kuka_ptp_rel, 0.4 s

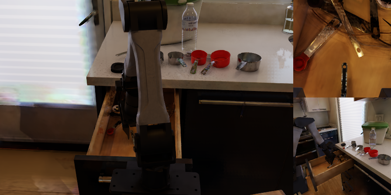R joints 13 121 48 5 -2 -3, 329 83 -125, 36 13 -92, 29 -96 -2, 32. Camera -543 -15 553, 85 5 -52, 6 -100 0

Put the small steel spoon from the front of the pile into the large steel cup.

PTP_REL {A1 0.13, A2 3.42, A3 1.57, A4 -0.07, A5 0.30, A6 -0.04}
GRIP(32.0)
